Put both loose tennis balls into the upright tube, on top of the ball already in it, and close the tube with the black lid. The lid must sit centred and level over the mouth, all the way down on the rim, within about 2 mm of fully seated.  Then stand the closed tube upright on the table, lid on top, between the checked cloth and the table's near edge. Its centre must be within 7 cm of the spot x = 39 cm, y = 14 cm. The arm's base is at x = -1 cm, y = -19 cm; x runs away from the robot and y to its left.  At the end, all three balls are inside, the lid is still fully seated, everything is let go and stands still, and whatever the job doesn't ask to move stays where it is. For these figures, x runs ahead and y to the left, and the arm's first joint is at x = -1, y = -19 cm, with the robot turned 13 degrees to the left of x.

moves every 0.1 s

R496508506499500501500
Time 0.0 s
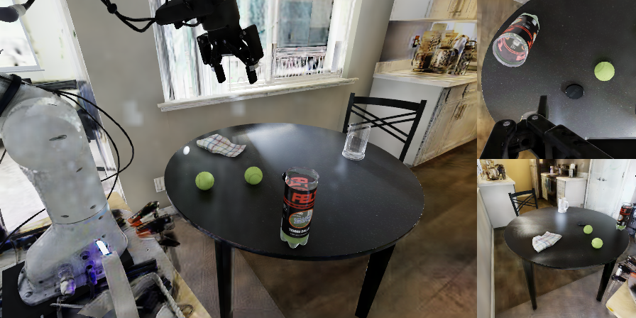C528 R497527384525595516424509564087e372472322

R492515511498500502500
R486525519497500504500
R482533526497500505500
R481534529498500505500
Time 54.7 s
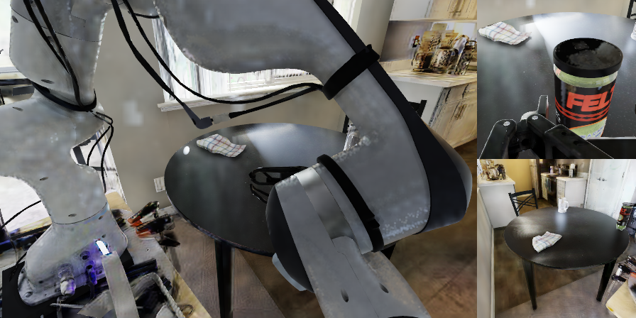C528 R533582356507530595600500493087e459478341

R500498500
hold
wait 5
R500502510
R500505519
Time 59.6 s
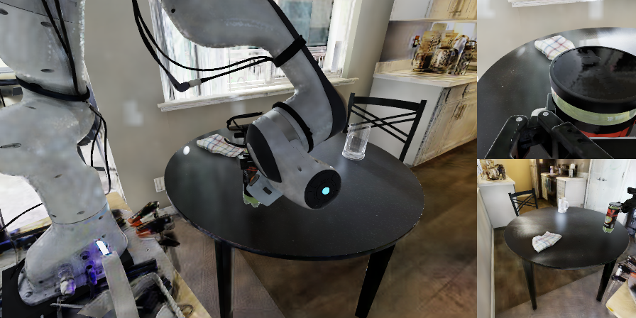C528 R507580406474529592596500528073e448469357

R466494535498487499490
R466494535498487499490
R467494533498488499490
R466494534498487500490
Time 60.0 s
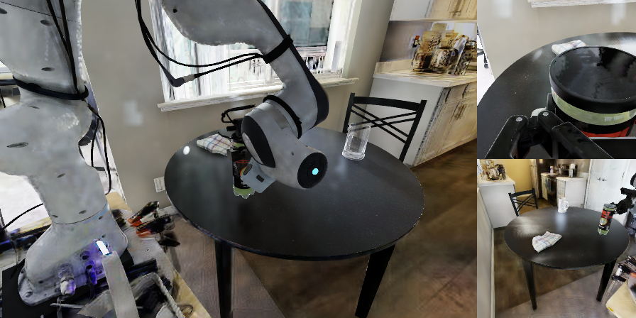C528 R498580417464529588593500538073e446468360

R466494534498487500490
R467494532498487499490
R467494533498487499490
R467494534498487499490
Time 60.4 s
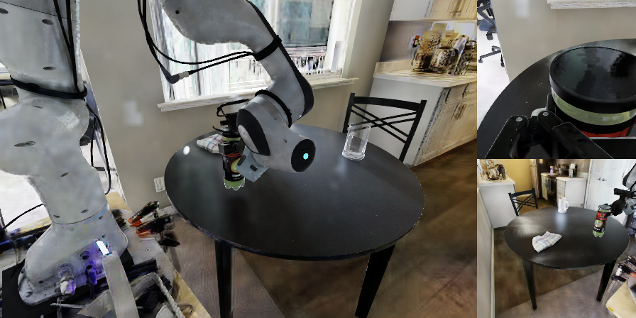C528 R489580428454529584588500548073e444468363

R468494532498487499490
R468494533498487500490
R468494534498487500490
R470494533498488500490
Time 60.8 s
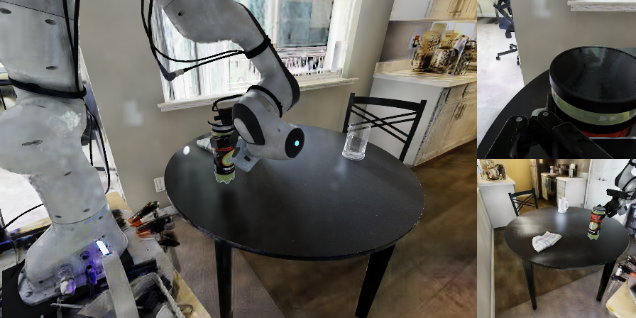C528 R479580438445529578581499558073e443467367

R471494534498488500490
R472494536498488500490
R474493535498488500490
R475493538498488500490
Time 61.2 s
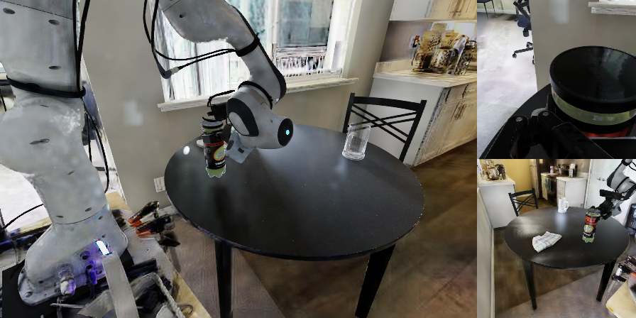C528 R469580448436530571574498567073e441468371

R475493540498488501490
R477494539498489501490
R477496540498489502490
R477498541498488502490
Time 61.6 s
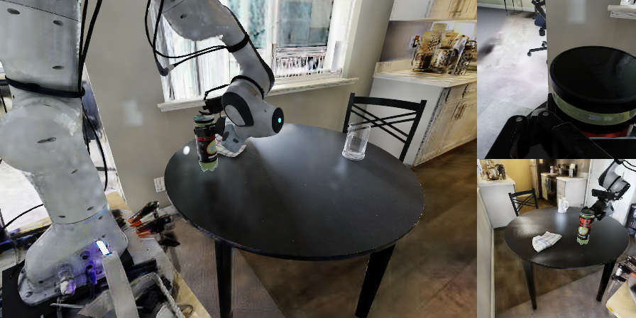C528 R460579458429531563566498575073e440468375

R478498540498489502490
R481501538498490502490
R485502533498491502490
R489502528498493502490
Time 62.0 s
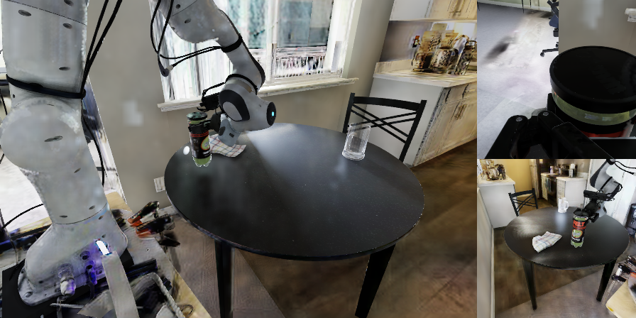C528 R453580467423531556558498581073e441470379

R492502524498494502490
R494501520498495502490
R496500518498496502490
R497499516498496502490
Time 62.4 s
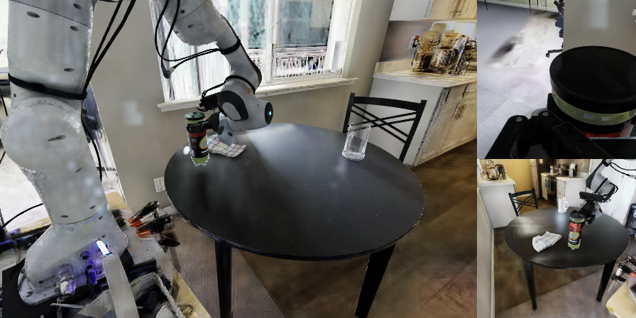C528 R450581471421531553555498584073e442472382

R498500514498497501490
R497501514498497501490
R497502513498497501490
R497501512498497502490
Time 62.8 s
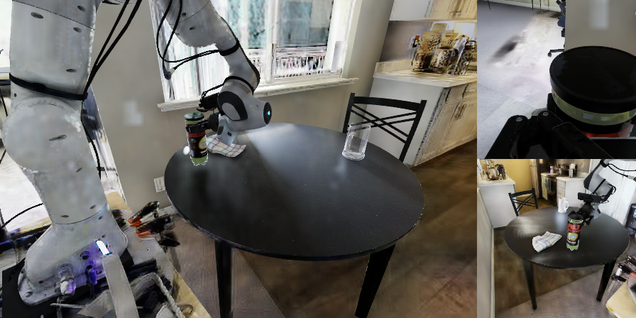C528 R449582473420531551553498584073e443473384

R499499511498498502490
R501498509498498502490
R502497508
R502496508
